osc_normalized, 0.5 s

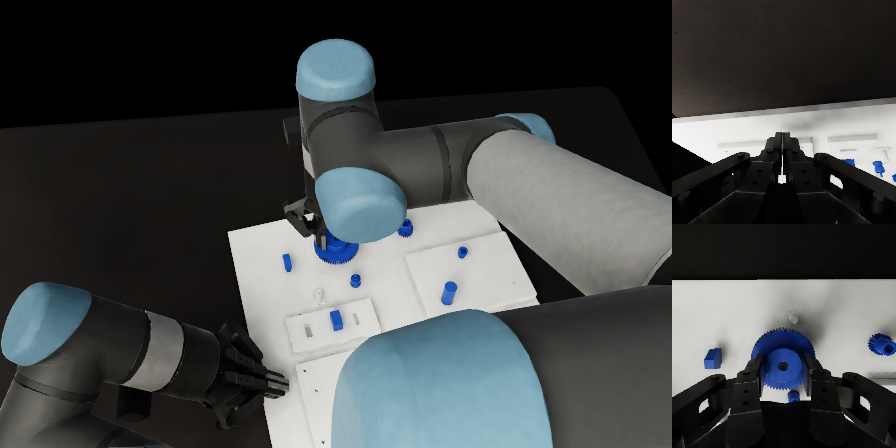R 617 -20 56, 0 0 -100, 24 -97 0, 31. L 417 61 33, 5 -67 -74, 100 7 0, 1. Camera 153 -10 755, 57 -1 -82, -2 -100 0

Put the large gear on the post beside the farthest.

[-0.002, -0.004, -0.015, 0.000, 0.000, 0.000, 0.99, 0.000, 0.000, 0.000, 0.000, 0.000, 0.000, 0.99]
